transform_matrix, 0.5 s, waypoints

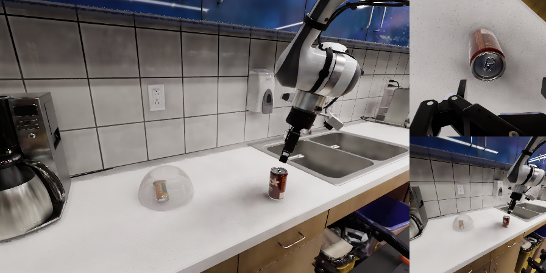R 481 -110 158, 17 19 -97, -59 80 5, 88. Camera 62 397 423, 85 -44 -30, -46 -89 0
matrix: -0.786 -0.595 0.167 0.481 -0.567 0.802 0.186 -0.110 -0.245 0.051 -0.968 0.158; gripper: 0.088

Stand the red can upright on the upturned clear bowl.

matrix: -0.740 -0.648 0.183 0.475 -0.630 0.762 0.152 -0.120 -0.238 -0.003 -0.971 0.155
